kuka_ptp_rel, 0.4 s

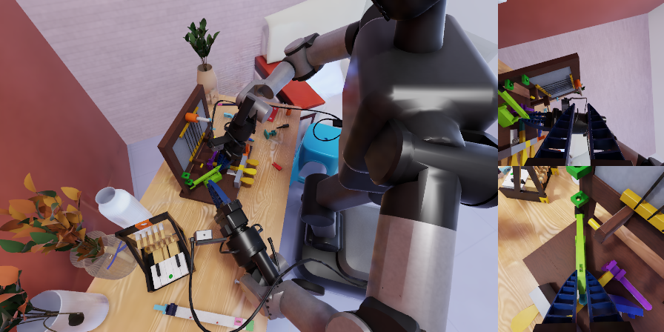R joints -54 -36 64 -90 -44 46 -71, 447 22 90, 40 46 -79, 76 -65 0, 12. L joints -9 66 -48 -91 38 -59 3, 390 205 282, 69 -67 27, -35 3 94, 21. Camera 220 458 796, 13 -55 -83, -97 -22 -1

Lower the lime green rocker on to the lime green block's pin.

R: PTP_REL {A1 -0.48, A2 0.49, A3 0.19, A4 1.17, A5 -1.16, A6 0.28, A7 -0.76}
R: GRIP(9.4)
L: GRIP(21.3)
